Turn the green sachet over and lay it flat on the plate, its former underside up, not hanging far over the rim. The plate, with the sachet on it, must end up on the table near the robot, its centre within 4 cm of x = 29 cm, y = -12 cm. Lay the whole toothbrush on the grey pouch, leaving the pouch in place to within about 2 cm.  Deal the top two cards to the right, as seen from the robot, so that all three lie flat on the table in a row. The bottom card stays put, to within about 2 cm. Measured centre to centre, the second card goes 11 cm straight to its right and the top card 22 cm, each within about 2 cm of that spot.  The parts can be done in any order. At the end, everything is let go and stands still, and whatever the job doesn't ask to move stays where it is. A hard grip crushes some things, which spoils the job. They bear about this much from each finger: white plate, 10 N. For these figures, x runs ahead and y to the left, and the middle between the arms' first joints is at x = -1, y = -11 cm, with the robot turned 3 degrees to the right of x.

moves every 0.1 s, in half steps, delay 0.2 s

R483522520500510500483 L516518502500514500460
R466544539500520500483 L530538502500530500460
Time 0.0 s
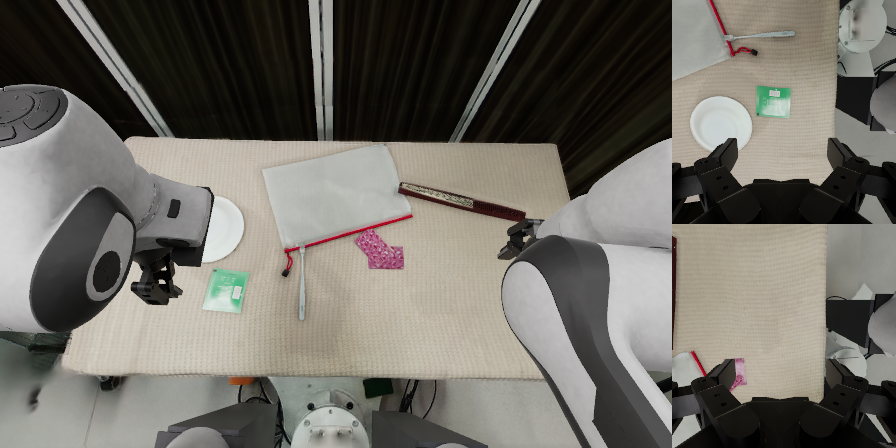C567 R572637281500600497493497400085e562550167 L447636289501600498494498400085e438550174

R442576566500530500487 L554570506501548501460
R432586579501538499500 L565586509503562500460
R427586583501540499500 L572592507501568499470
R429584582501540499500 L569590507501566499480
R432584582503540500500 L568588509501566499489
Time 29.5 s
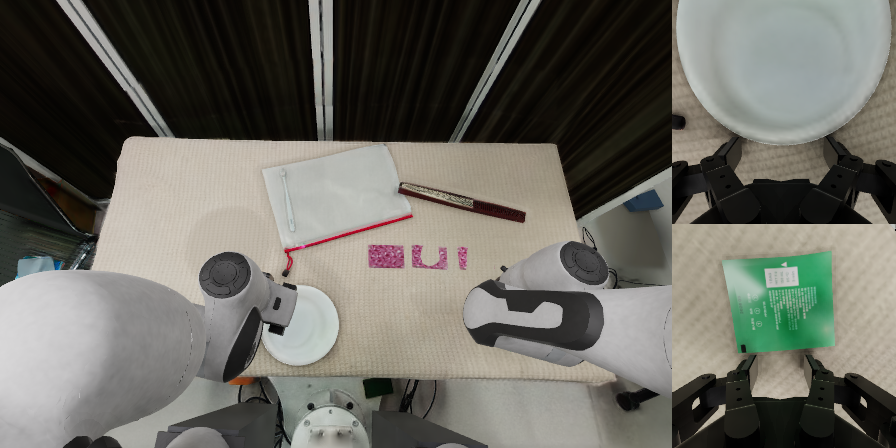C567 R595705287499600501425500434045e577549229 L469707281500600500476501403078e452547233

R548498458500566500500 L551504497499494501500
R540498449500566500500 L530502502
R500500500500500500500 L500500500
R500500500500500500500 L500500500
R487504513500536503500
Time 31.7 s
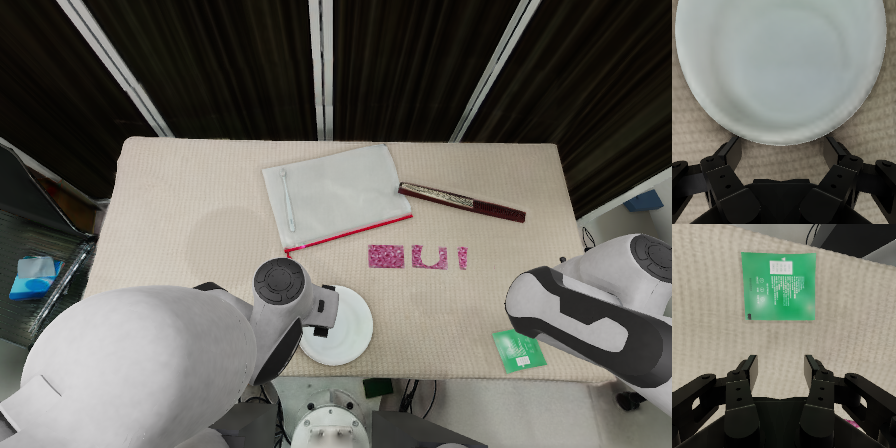C567 R605689282500600499402500481045e571543211 L485707279500600500482500402078e458548232

R503498506
hold
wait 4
R504528487501502501500 L490472501
R509556475 L482444504
R510568476 L463406511499494499507
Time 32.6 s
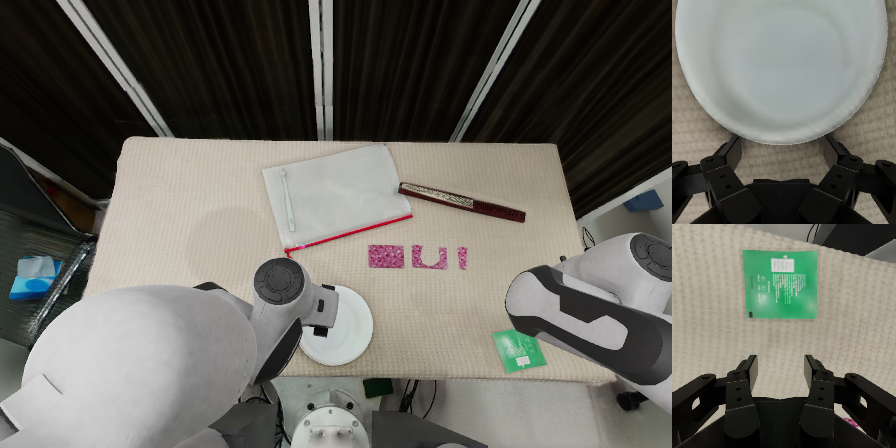C567 R606690283500600499402500482045e572544212 L485706280500600500482500402078e456547230

R507554490 L453392518499490499507
R503532500 L448392529500488500505
R500524500 L450396532500488500500
R499516501 L452400534499488501500
R500512503 L449400534499488501500
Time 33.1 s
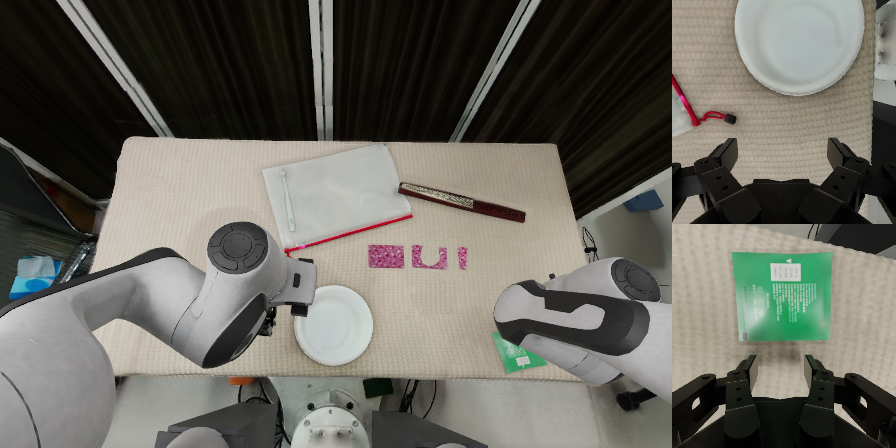C567 R607703279499600500402499482045e577547224 L475682285501600501490501400085e434543209

R500506494 L460424525499492501500
R503502486 L472446517499496501500
R513500473500520500500 L489480506
R524498465501540499500 L494492500
R526496455501552499500 L499502496
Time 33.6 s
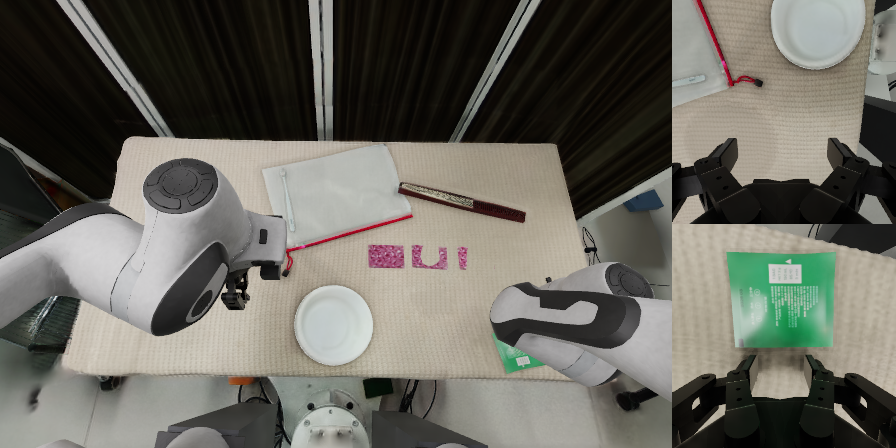C567 R608705277499600500401499486045e578548226 L466663293500600500498500400085e425545196

R523496452500562500500
R509498460500538500500
R497498472500510500500
R493466487503500509500
R501430496506500517500
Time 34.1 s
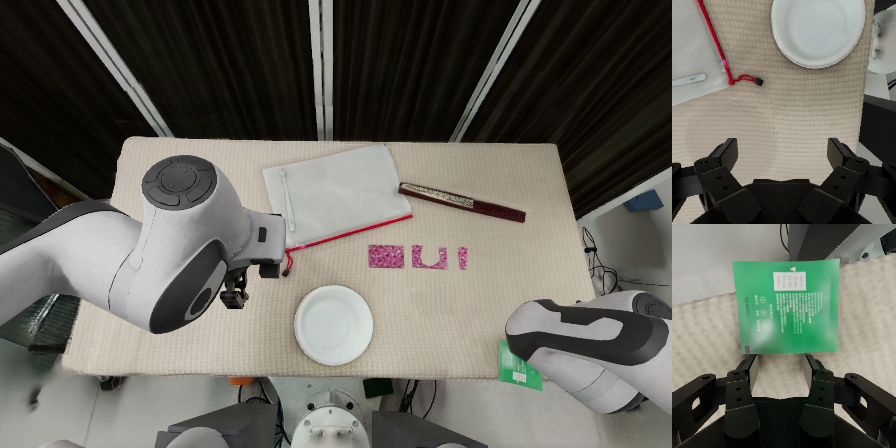C567 R613705266500600500403500526045e579546220 L466662293500600500498500400085e425545195

R516430465514500548515
R523460424518500569515
R533494397524500584512
R540494398529500586500
R532498424524498567500
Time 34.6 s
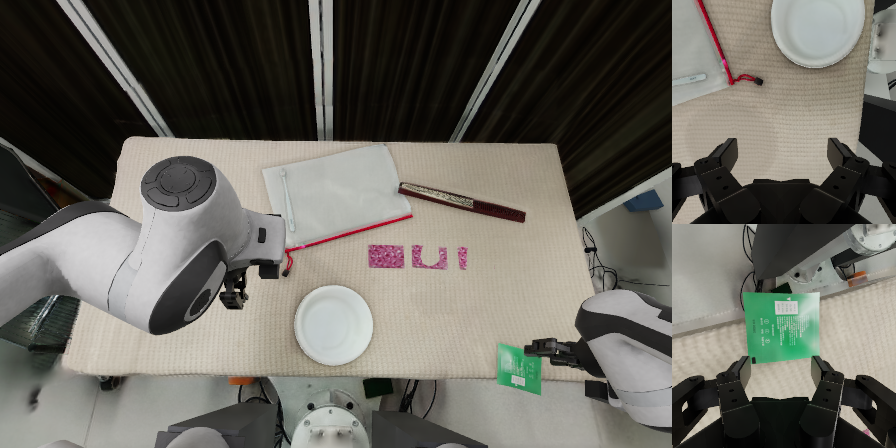C567 R614695256468594507409467526059e578544209 L465662293500600500498500400085e425545195

R523506449514498545500
R503502489504498518500
R499494504
R497494503
R494498500
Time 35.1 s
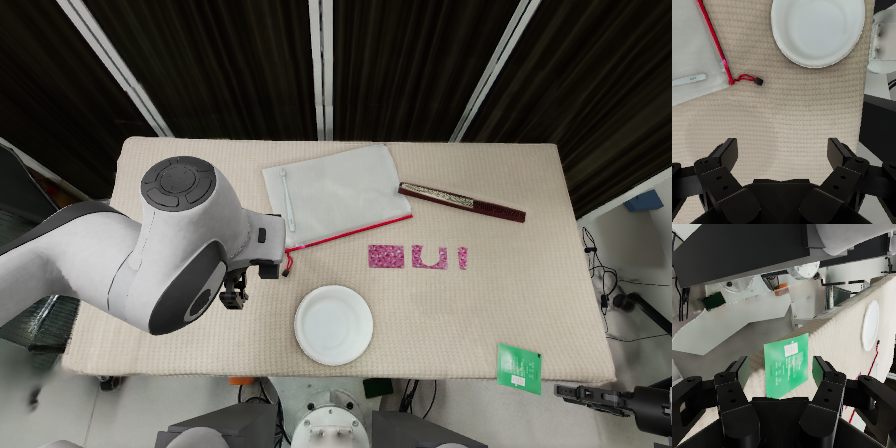C567 R620696241431570518432429519060e597552222 L465662293500600500498500400085e425545195

hold
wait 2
R492516500
R484534501
R476548504501498501500
R474548508
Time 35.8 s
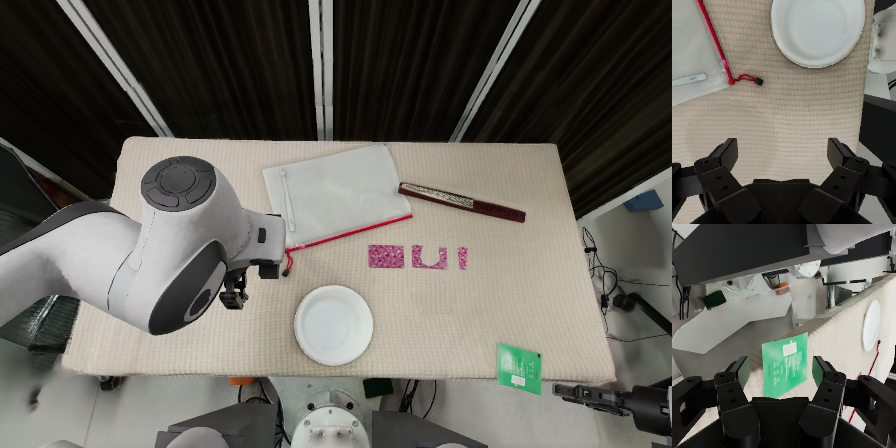C567 R619697241432571518432429519060e596552222 L465662293500600500498500400085e425545195

R467536513
R460528514
R456520512
R462518513
R480488508501500499460
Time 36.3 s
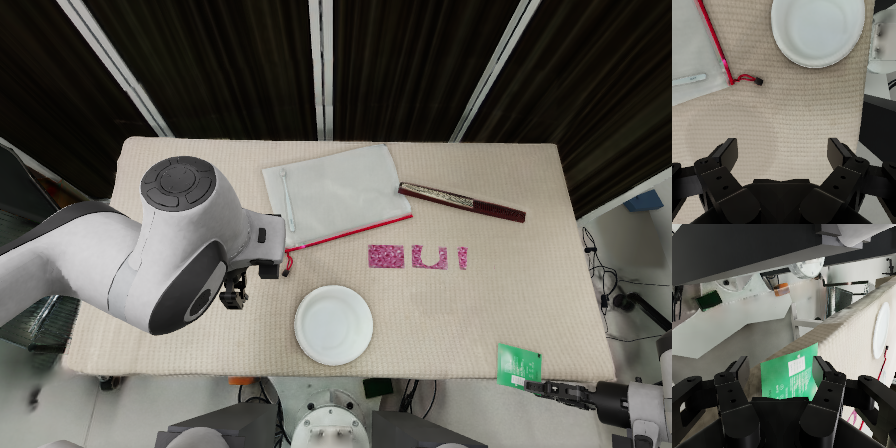C567 R609707244431570518432429518060e598555227 L465662293500600500498500400085e425545195

R494460503501500499460
R501434501500502500460
R496430499499502501460
R496432499499500501463
R497430500500500500473
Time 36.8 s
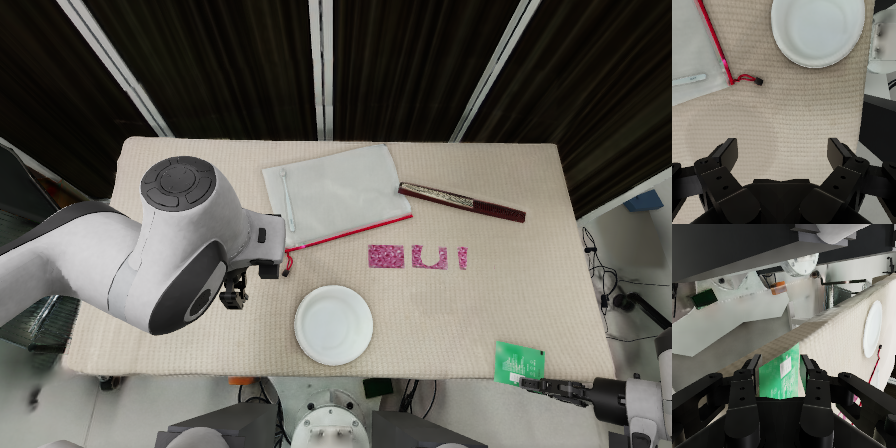C567 R606697245431570518432429518027e591550219 L465662293500600500498500400085e425545195

R499432499500500500483
R497438497500500500493
R497466497
R499490499
R499504499
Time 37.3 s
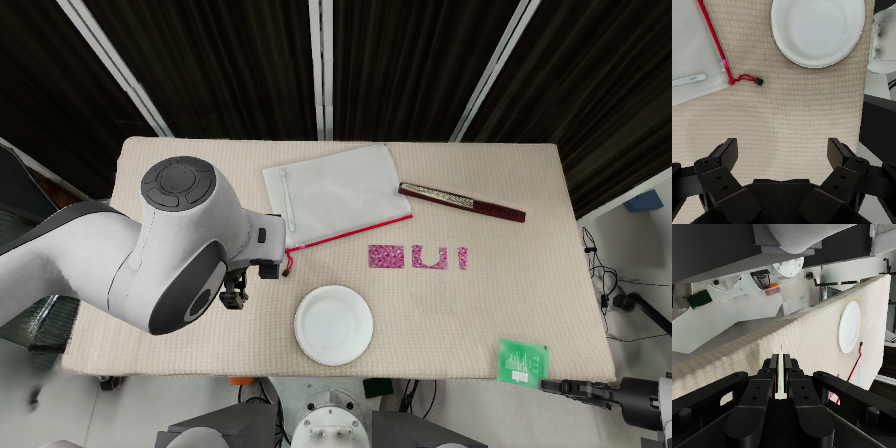C567 R606683245431570518432429517005e582544204 L465662293500600500498500400085e425545195

hold
hold
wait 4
R487492513510484499496
R474486525523468497496
R453474546540444497496
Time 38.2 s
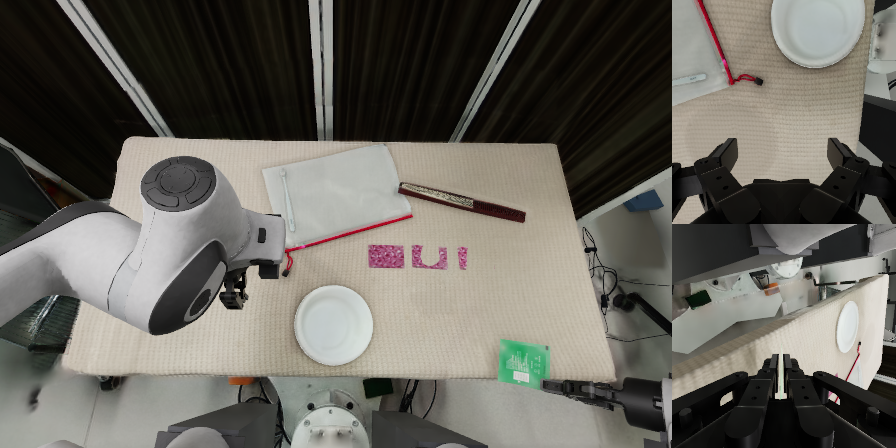C567 R606682245431570518431429515005e580544203 L465662293500600500498500400085e425545195

R439466558554426497496
R430464563558420499496
R430468563559422500496
R425472555561424507496
R422476552561422510496
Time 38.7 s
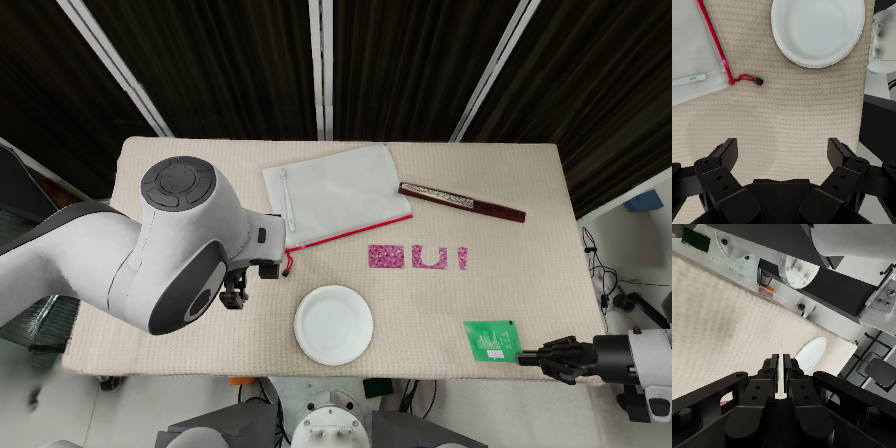C567 R591675259426567503444440443005e577543204 L465662293500600500498500400085e425545195

R416482549561422513496
R415488548559424514496
R412494539559426520496
R411496535561426522496
R406502531561426527496
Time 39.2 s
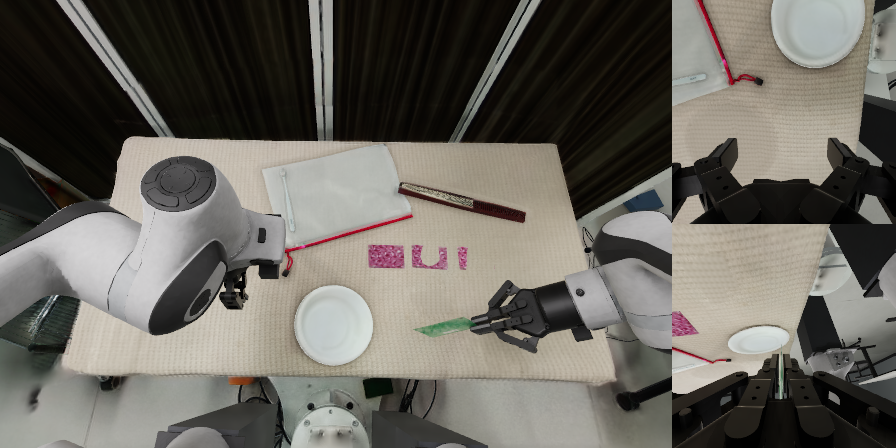C567 R568669271423561483512488401005e574544210 L465662293500600500498500400085e425545195

R405504529559426529496
R407506528558426533496
R408504529558428536496
R407504528556430540496
R407510528555430541496
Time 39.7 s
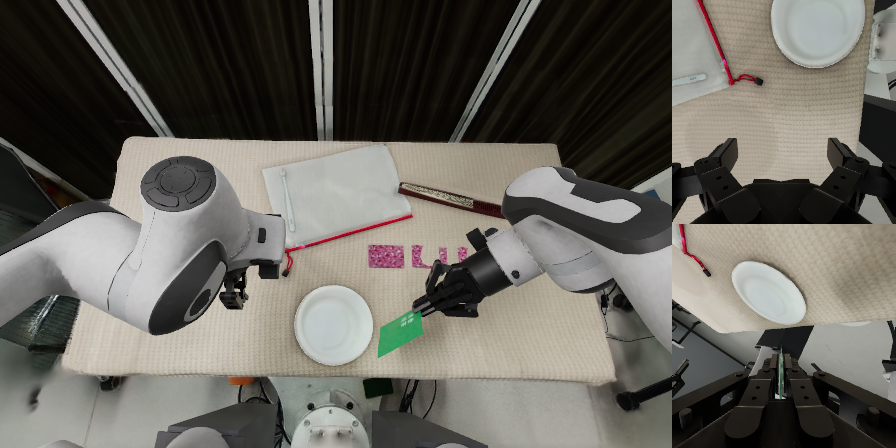C567 R540669279427555460568555452005e569547225 L465662293500600500498500400085e425545195

R408522526552430544496
R409530528551430548496
R419550524538446541496
R426562519527462530496
R449564511514482514496
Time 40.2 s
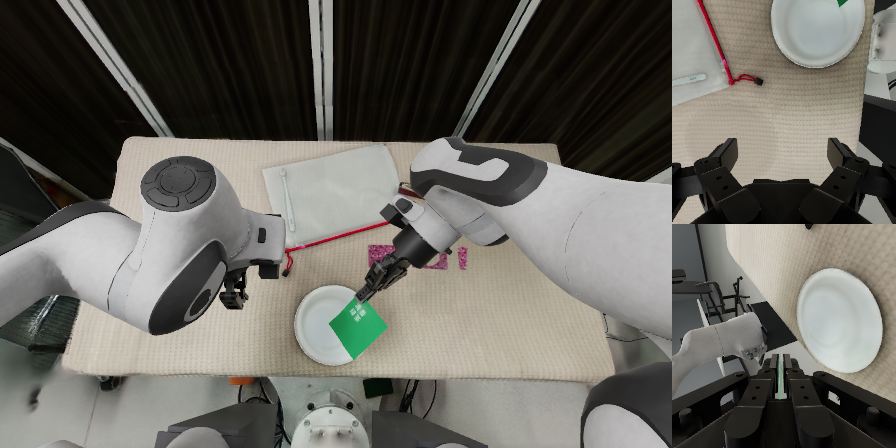C567 R517674285436551443548585522005e563553240 L465662293500600500498500400085e425545195

R466556505
R490528504
R500506503
R503496503
R503496500
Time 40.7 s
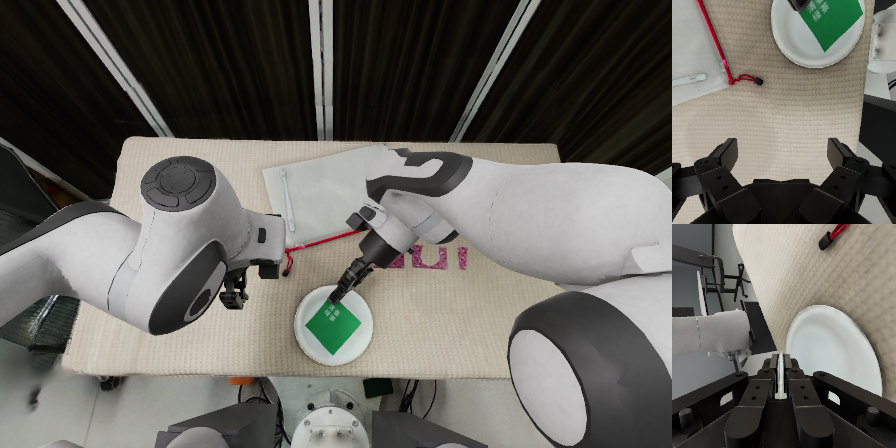C567 R507687286438550439536587535005e559561252 L465662293500600500498500400085e425545195

hold
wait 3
R501514499
R500528500
R500540500
R499540501
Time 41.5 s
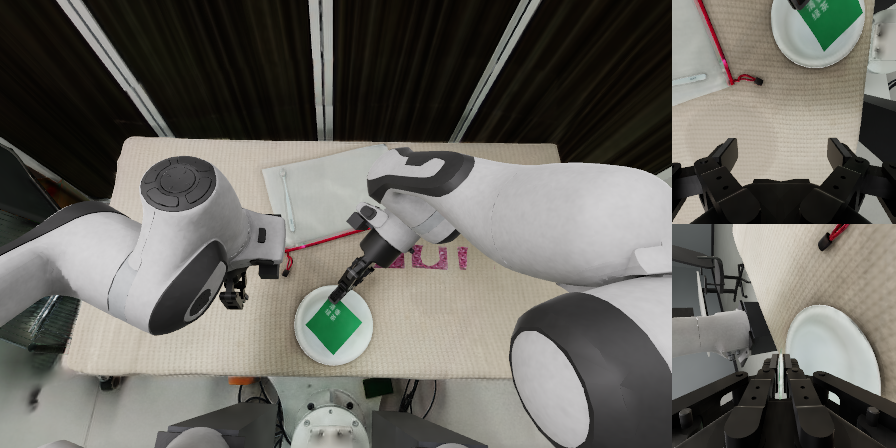C567 R507689286438550439536587535005e559562253 L465662293500600500498500400085e425545195

R507522513500500500519
R515508521500500500519
R524502527500500500518
R525504526499500501508
R524504524
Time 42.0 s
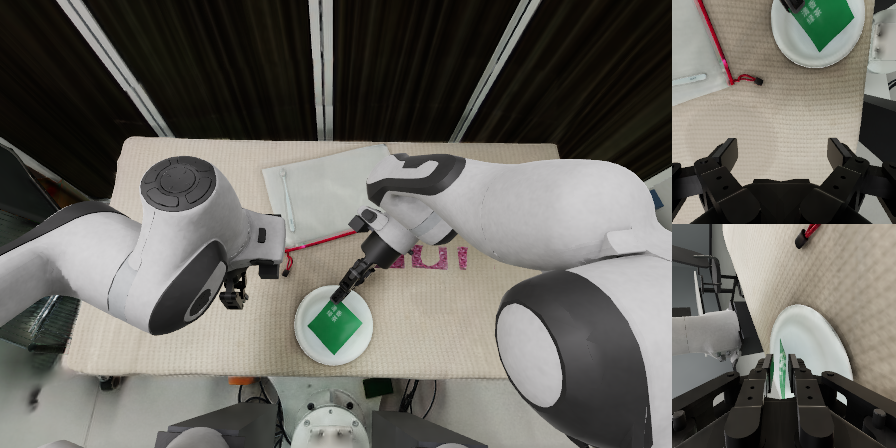C567 R509694289438550440536586535020e560565257 L465662293500600500498500400085e425545195

R524498527
R542468534507502493500
R559444540514508486500
R569422530531520463540
R565426515546530444540
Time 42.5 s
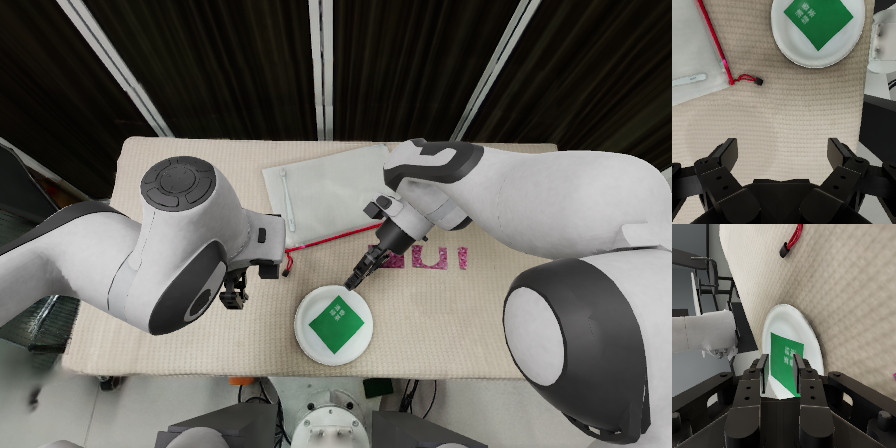C567 R518691297439554442539584536024e562564254 L465662293500600500498500400085e425545195

R558430502548532432540
R557432503541532431540
R564438516534530432539
R562440514530528437530
R542456506520520452520
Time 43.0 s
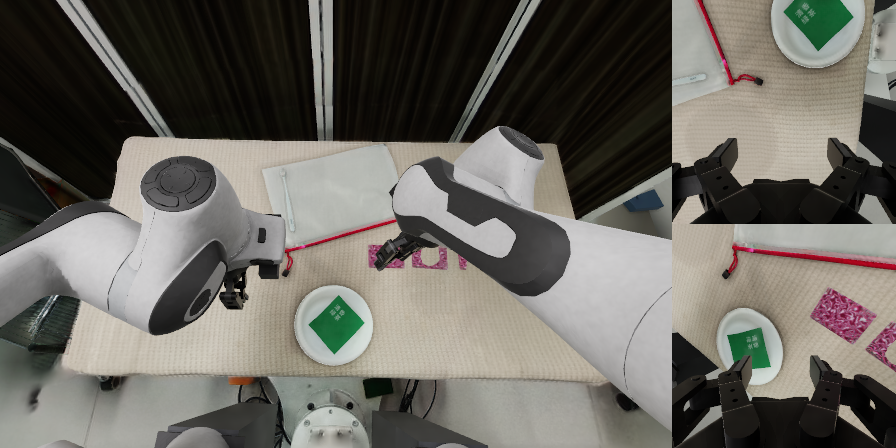C567 R536670302470594484584534543060e563544216 L465662293500600500498500400085e425545195

R531472506512514466511
R517492506503506486500
R506498506
hold
hold
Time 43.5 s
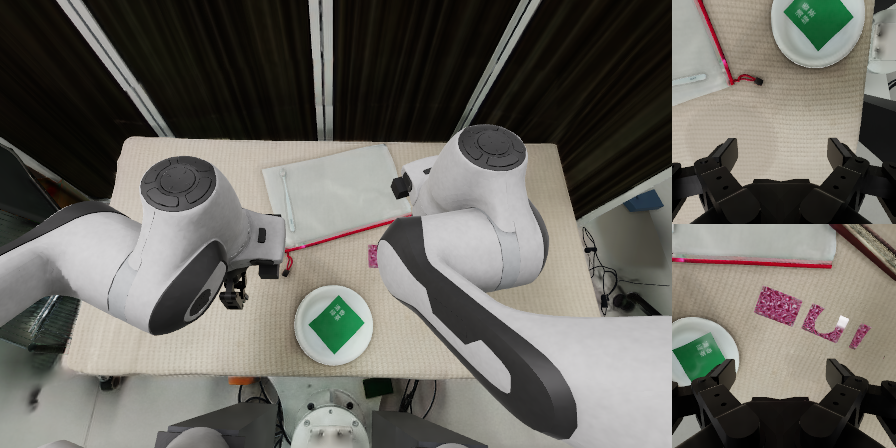C567 R544662304501600499595500533085e563542202 L465662293500600500498500400085e425545195

hold
hold
hold
hold
hold
hold
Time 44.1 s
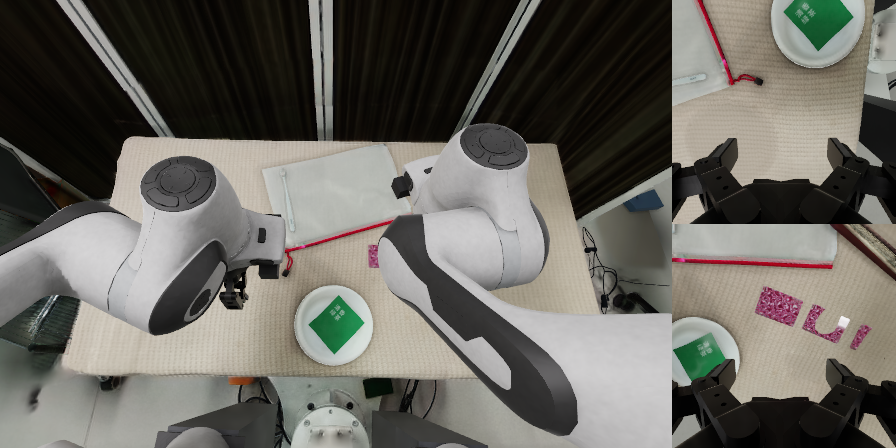C567 R544662304500600499594500533085e563542202 L465662293500600500498500400085e425545195

hold
hold
hold
hold
hold
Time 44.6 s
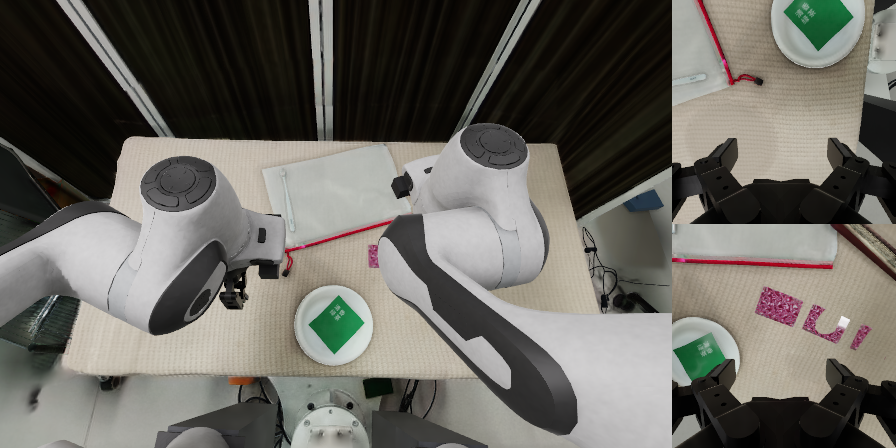C567 R544662304500600499594500533085e563542202 L465662293500600500498500400085e425545195

hold
